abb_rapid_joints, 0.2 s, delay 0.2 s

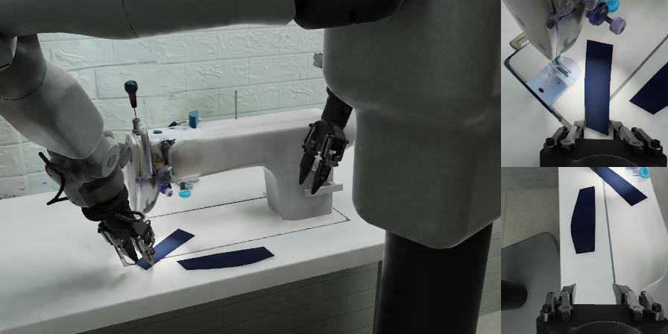R joints 65 40 -134 125 83 -20 -2, 343 -156 123, 14 34 -93, 92 -39 0, 54. L joints -20 -46 94 -85 -62 20 16, 487 129 11, 19 -44 -88, -92 -38 -1, 34. Camera -355 661 561, 68 -64 -35, -69 -72 0
T_ROB_R: MoveAbsJ [65.3,40.4,-134.5,124.7,82.9,-19.6,-2.4], vmax, fine, tool0;
T_ROB_R: g_MoveTo 53.5;
T_ROB_L: MoveAbsJ [-20.2,-46.4,93.7,-85.2,-61.9,19.7,16.4], vmax, fine, tool0;
T_ROB_L: g_MoveTo 33.7;

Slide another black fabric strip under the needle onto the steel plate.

T_ROB_R: MoveAbsJ [72.9,37.1,-142.1,126.2,79.3,-18.6,-5.9], vmax, fine, tool0;
T_ROB_R: g_MoveTo 54.1;
T_ROB_L: MoveAbsJ [-21.1,-46.8,95.4,-85.3,-62.8,19.0,16.0], vmax, fine, tool0;
T_ROB_L: g_MoveTo 30.7;
